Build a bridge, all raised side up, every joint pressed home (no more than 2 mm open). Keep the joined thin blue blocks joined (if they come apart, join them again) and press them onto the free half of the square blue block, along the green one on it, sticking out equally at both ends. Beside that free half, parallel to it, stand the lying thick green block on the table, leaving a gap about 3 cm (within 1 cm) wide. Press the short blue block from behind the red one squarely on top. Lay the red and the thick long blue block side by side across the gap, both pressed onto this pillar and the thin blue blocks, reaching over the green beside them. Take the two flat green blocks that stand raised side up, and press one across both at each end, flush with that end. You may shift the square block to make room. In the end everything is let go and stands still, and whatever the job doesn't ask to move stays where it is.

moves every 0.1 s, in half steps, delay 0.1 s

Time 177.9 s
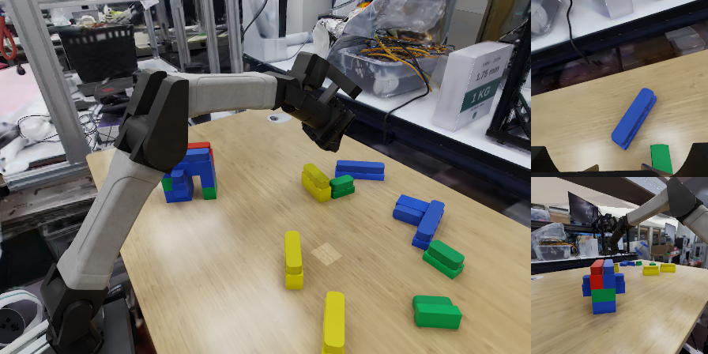C533 R538598432565561545542521412046

R516570453466504508500
R518564459468504506500
R518564459470504505500
R514564459472504505500
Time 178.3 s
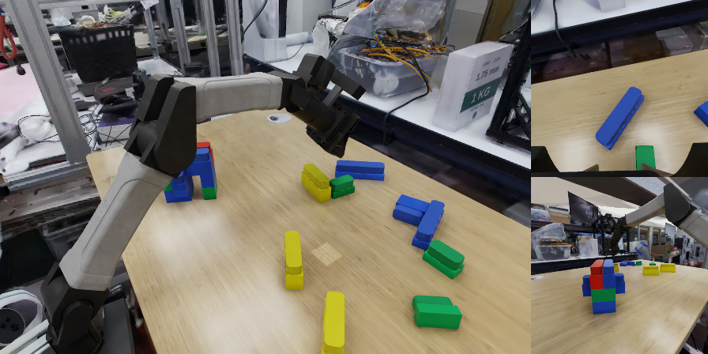C533 R540600429565564540542513410046

R512564461472504507500
R512564463474504507500
R512560467476506507500
R509558470480506507500
